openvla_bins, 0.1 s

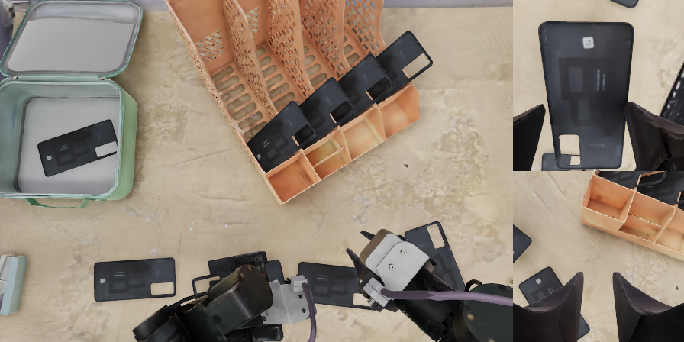R 144 103 492, -59 -50 63, 63 -78 -3, 28. L -21 208 609, 44 5 90, 23 96 -17, 76. Camera 713, -2 -13 -99

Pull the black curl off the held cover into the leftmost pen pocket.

128 128 128 128 128 128 81 130 119 126 121 128 104 174
